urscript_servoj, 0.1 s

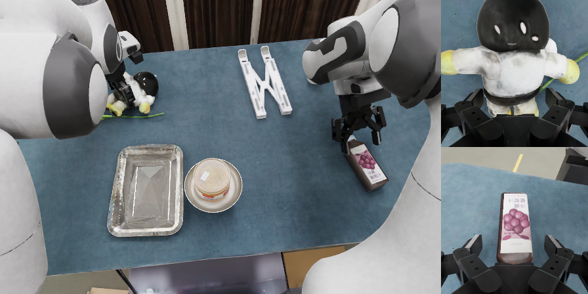R joints -16 33 2 -113 -22 101 120, 390 -430 60, -71 -17 -68, -24 97 1, 85. L joints -16 37 14 -105 -11 140 14, 640 227 51, -2 3 -100, -82 -58 0, 85. Camera 4 -16 824, 49 -4 -87, -10 -100 -1
servoj([-0.2812, 0.5820, 0.0406, -1.9662, -0.3764, 1.7664, 2.0976]) # right
rq_move(1) # right
servoj([-0.2726, 0.6531, 0.2411, -1.8330, -0.1853, 2.4469, 0.2398]) # left
rq_move(0) # left

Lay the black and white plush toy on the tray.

servoj([-0.2939, 0.5715, 0.0298, -2.0435, -0.3888, 1.8560, 2.1038]) # right
rq_move(0) # right
servoj([-0.2429, 0.6945, 0.2093, -1.8213, -0.2299, 2.4958, 0.2600]) # left
